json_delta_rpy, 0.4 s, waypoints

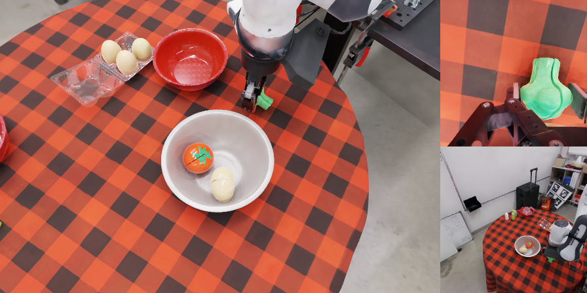R 447 15 20, -1 -1 -100, 91 42 -2, 55. Camera 786 261 599, -32 -32 -89, -73 69 1

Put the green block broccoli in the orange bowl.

{"arm": {"position": {"x": -0.2, "y": -0.3, "z": 19.5}, "rotation": {"roll": 0.4, "pitch": -0.5, "yaw": -0.2}, "grip": 0.17}}
